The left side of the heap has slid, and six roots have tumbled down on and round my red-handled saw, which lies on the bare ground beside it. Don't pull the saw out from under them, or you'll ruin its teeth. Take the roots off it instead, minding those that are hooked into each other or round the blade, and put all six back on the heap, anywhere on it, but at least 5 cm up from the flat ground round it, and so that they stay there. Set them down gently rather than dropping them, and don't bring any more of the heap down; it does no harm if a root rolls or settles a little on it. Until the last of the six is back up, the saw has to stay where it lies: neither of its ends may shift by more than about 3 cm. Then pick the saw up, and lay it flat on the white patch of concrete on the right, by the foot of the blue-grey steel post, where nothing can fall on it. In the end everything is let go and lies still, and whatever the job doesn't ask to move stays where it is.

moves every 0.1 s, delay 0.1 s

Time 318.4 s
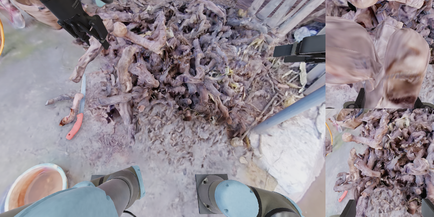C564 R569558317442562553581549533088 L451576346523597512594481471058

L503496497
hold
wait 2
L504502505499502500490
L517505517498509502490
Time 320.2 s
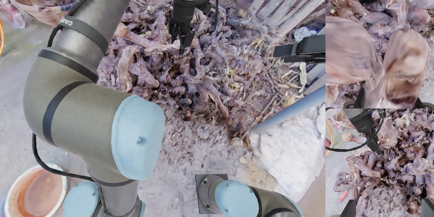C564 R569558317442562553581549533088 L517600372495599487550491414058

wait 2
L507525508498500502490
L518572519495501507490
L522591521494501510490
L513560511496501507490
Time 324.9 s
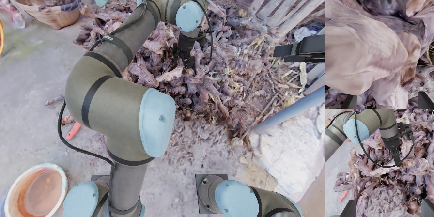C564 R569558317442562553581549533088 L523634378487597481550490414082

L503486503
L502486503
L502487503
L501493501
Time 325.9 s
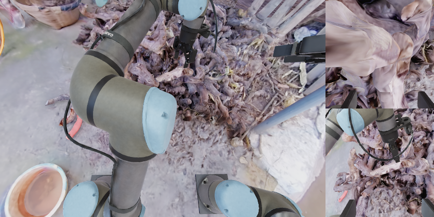C564 R569558317442562553581549533088 L524627379487597481550490414082

L455433466502494500500
L439412448504492500500
L436413438504492500500
L445428440503493499500
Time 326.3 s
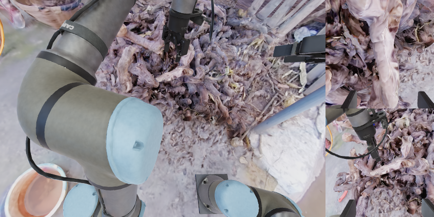C564 R569558317442562553581549533088 L505600362489598484557493418082

L463454457502495499500
L483480479
L495495494
hold
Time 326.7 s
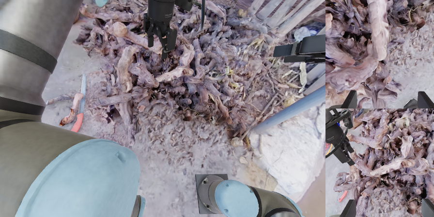C564 R569558317442562553581549533088 L496588352490598485560494421082

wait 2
L494501504500498500500
L476505512501494500500
L451512523503489500500
L423519531505483499500
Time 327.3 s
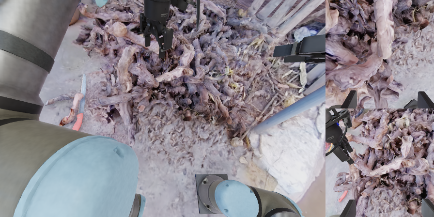C564 R569558317442562553581549533088 L491590355491598485564494423082

L400523533507478499500
L381527527509475500500
L368530516509473501500
L360533502509471502500
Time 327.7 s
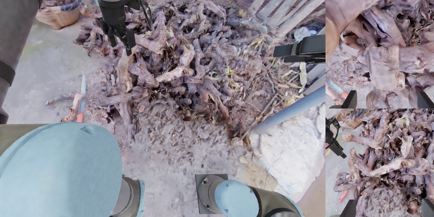C564 R569558317442562553581549533088 L447600366495600494585501448082

L360533487509470502500
L367533473509471503500
L379531461508473504500
L396529456507476504500
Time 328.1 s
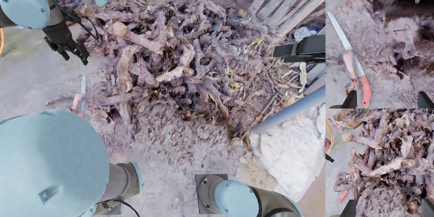C564 R569558317442562553581549533088 L402611360493600501598508479082

L416524455505479504500
L439518463504484503500
L464510476502490502500
L485504489501496501500
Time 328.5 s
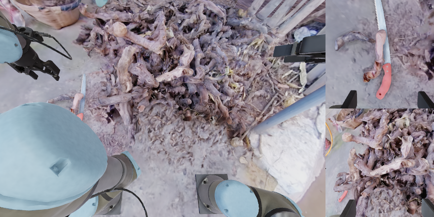C564 R569558317442562553581549533088 L373620345487599505599513505082

L497501497
hold
hold
hold
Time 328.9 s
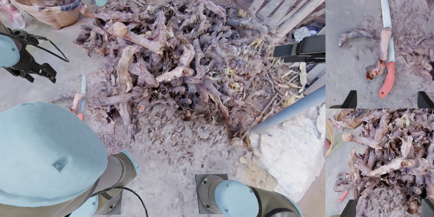C564 R569558317442562553581549533088 L371620344487599505599513507082

L495513504499502498500
L485549511497508493500
L474596516495514486500
L471632514494519481500
L477642506495520480500
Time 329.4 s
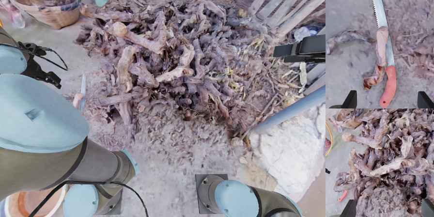C564 R569558317442562553581549533088 L364642348498600502600502495082

L487627497497517482500
L495587494499511487500
L499540496500505493500
L501510499
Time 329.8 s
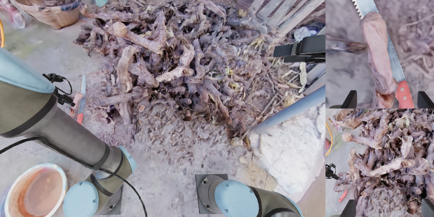C564 R569558317442562553581549533088 L360684347519598497595481476082

hold
hold
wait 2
L501505500500500500488
L502510500500500500488
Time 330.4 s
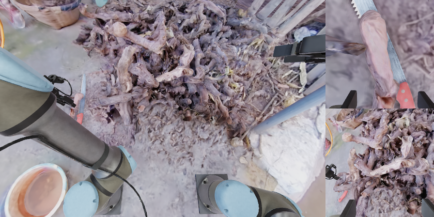C564 R569558317442562553581549533088 L360684347519598497595481475081

L502512500500500500488
L502511500
L502510500
L502510500
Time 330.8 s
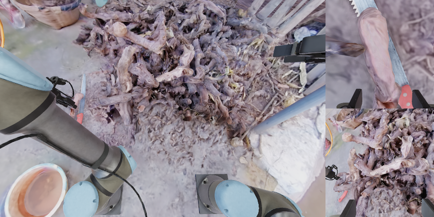C564 R569558317442562553581549533088 L360688347519598497595481475070

L502509500
L502508500
L502507500
L502506500
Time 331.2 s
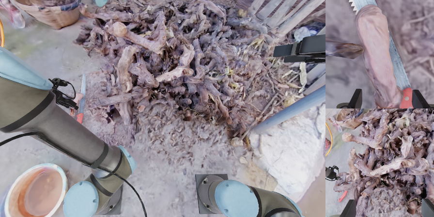C564 R569558317442562553581549533088 L361691347519598497595481475070

L502505500
L502505500
L501505500
L501505500
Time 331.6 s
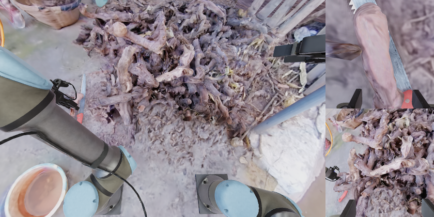C564 R569558317442562553581549533088 L361693347519598497595481475070

L501504500
L501504500
L501504500
L501504500
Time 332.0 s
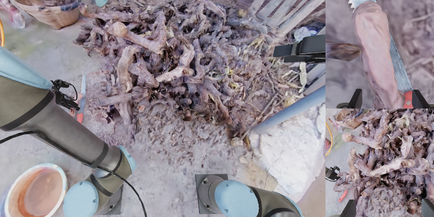C564 R569558317442562553581549533088 L361694347519598497595481475070

L502503500
L502503501
L501503501
L501504500
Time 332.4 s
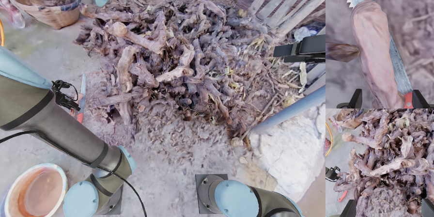C564 R569558317442562553581549533088 L362694347519598497595481475070

L501503500
L501504500
L501504500
L501503500
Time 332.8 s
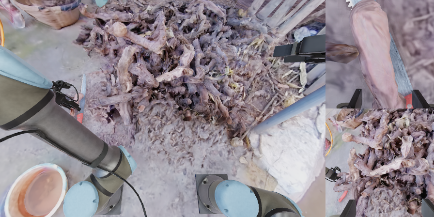C564 R569558317442562553581549533088 L362696347519598497595481475070

hold
hold
hold
L500500501500500500460
L500500501500500500460
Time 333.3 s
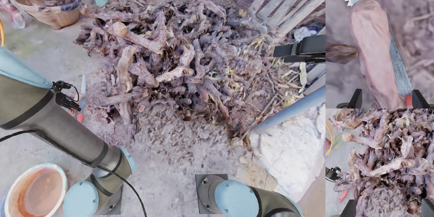C564 R569558317442562553581549533088 L362696347519598497595481475069

L500499500500500500460
L500499500500500500460
L501497499500500500460
L500498500500500500460
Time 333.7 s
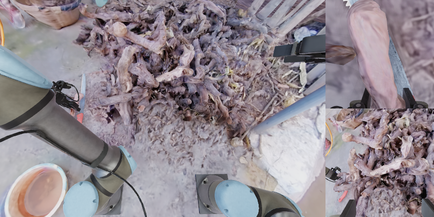C564 R569558317442562553581549533088 L362696347519598497595480475046

L500497499500500500460
L500498500
L499492500
L499486500
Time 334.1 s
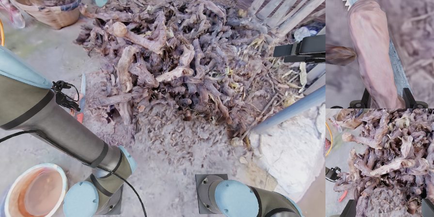C564 R569558317442562553581549533088 L363695346520598497595480475046

L499481501
L499481501
L499483501
L499483501
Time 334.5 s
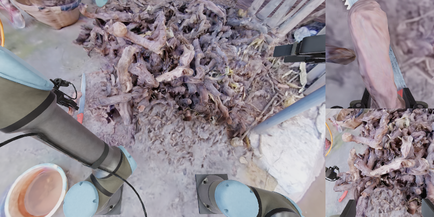C564 R569558317442562553581549533088 L363689346520598497595480476046

L499483501
L499482501
L499482500
L499481500
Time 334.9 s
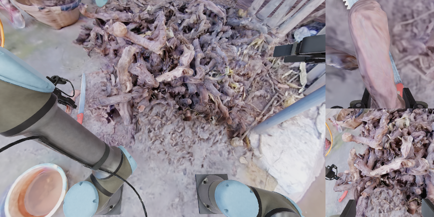C564 R569558317442562553581549533088 L363684346520598497595480476046

L499487500
L499493501
L499498501
L499498501
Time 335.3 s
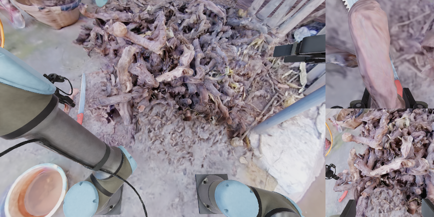C564 R569558317442562553581549533088 L363681347520598497595480475046

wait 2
L507489503500502501490
L528461511500508504490
L558422517500517507490
L589388515501525509490
L564421507501518506490
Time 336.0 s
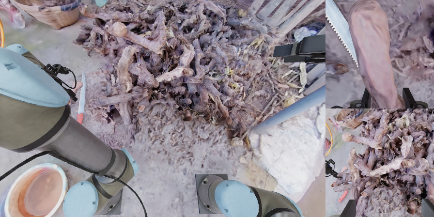C564 R569558317442562553581549533088 L381657351512599494590487459046

L576414494501520507490
L593401475501524509490
L582412477502521508490
L574423463502519507490
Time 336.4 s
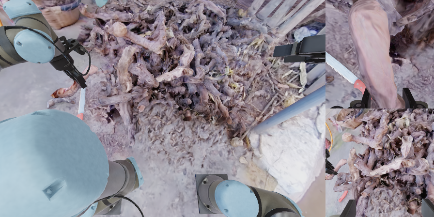C564 R569558317442562553581549533088 L412622345500600495576496435046

L572427450502520507490
L582415436503523508490
L548449453502515505490
L520478478501506502490
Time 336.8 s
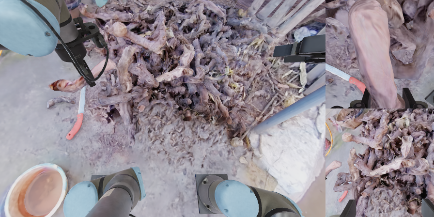C564 R569558317442562553581549533088 L436598327492600498559503419046

L504495494
hold
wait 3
L506504504498503500490
L523511511494510501490
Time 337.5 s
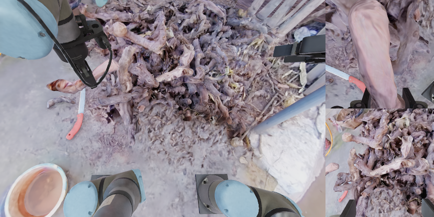C564 R569558317442562553581549533088 L437597325491600498558504418046

L546521519489518502490
L563527521487523504490
L564528518487522505490
L548521510491516504490
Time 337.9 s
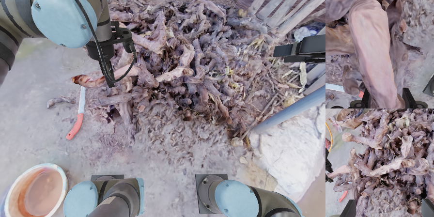C564 R569558317442562553581549533088 L457606332485598486535493407045

L523511504495507502490
L506503501
hold
hold
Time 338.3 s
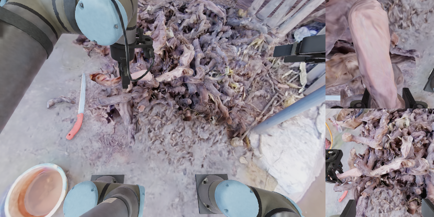C564 R569558317442562553581549533088 L463609333482597483529489405045

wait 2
L500504500
L500509500
L500512500
L500511500
L500509500
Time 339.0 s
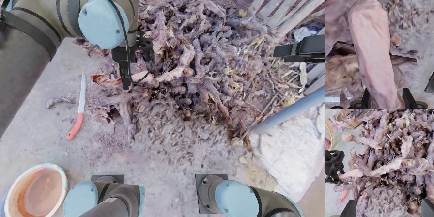C564 R569558317442562553581549533088 L463612333482597483529489405045

L500509499
L500508499
L500508499
L500506500
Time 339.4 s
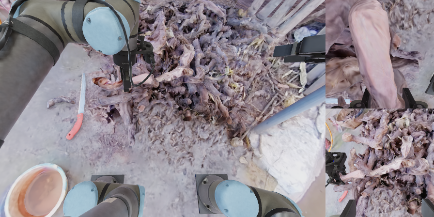C564 R569558317442562553581549533088 L463615333482597483529489405045

L500506500
L500505500
L500505500
L500505500
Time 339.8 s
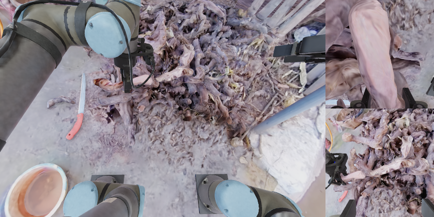C564 R569558317442562553581549533088 L463616333482597483529489405045

L499505500
L499504500
L500503500
L500503500
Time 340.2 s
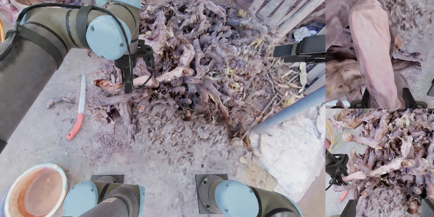C564 R569558317442562553581549533088 L463618333482597483529489405045

L500504500
L500504499
L500504500
L500504500
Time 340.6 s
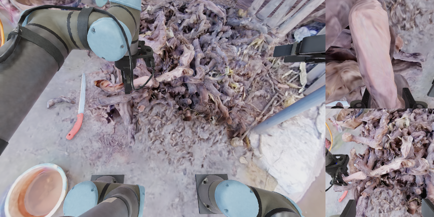C564 R569558317442562553581549533088 L463619333482597483529489405045

L500503500
L500503499
L500503499
L500503500
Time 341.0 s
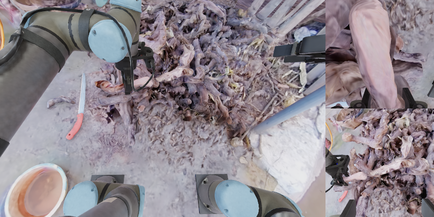C564 R569558317442562553581549533088 L463620333482597483529489405045

L500502500
hold
hold
hold
L500501500501500501524
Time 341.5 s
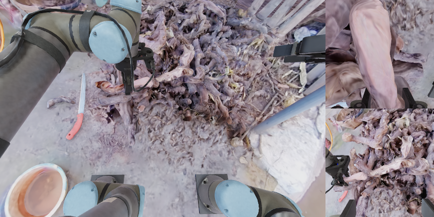C564 R569558317442562553581549533088 L463620333482597483529489405045

L500500500501500501524
L500499500501500500524
L500499500500500500519
L501493501500500500507
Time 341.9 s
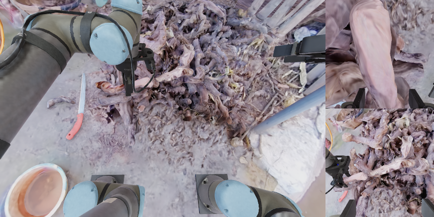C564 R569558317442562553581549533088 L463620333482597484529490405065

L502488502
L503484503
L503485503
L503485503
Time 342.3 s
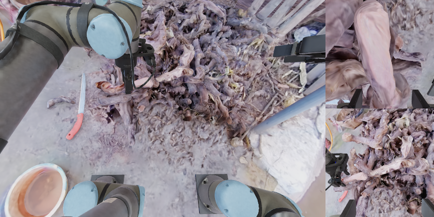C564 R569558317442562553581549533088 L464615334482597484530490405069

L503486502
L503491501
L502497501
hold
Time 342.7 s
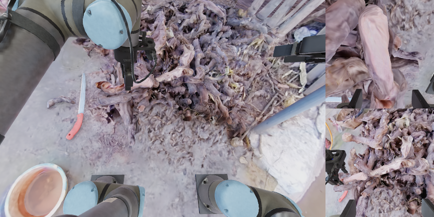C564 R569558317442562553581549533088 L464612335482597484530490405069

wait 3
L492498508
L468493528
L432486552499500502500
L395481569498500503500
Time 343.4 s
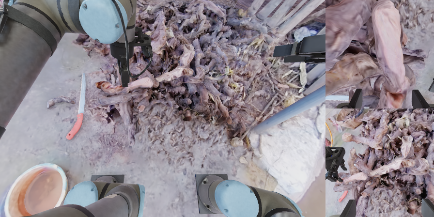C564 R569558317442562553581549533088 L458610341481597484529490405069

L364480570497499504500
L405488543
L395489532497499502500
L377489525496499502500
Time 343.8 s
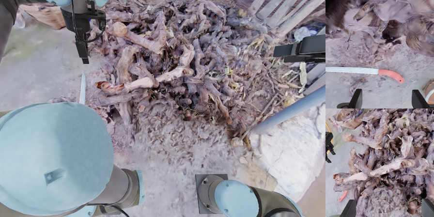C564 R569558317442562553581549533088 L418604362478596481531489406069

L391491520497499502500
L406495506497499502500
L414496499497500502500
L413495498496499502500
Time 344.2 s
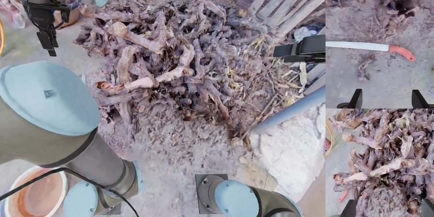C564 R569558317442562553581549533088 L380601369476594477532486406069

L462499497
L491500499
hold
hold
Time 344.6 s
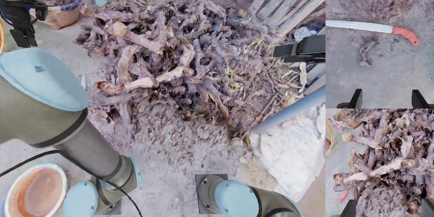C564 R569558317442562553581549533088 L364600368475593475533484407069

hold
L497507501500501499500
L489523505500503496500
L479547510500506492500
L469571513501509488500
L463588512502512485500
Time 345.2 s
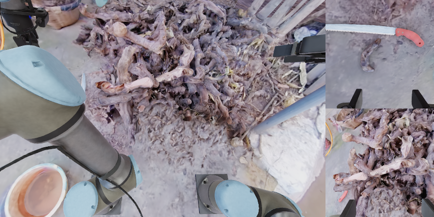C564 R569558317442562553581549533088 L358614371481595477525482405069

L460600509503514484500
L460606503505516484500
L462607497506516485500
L466602492508516486500
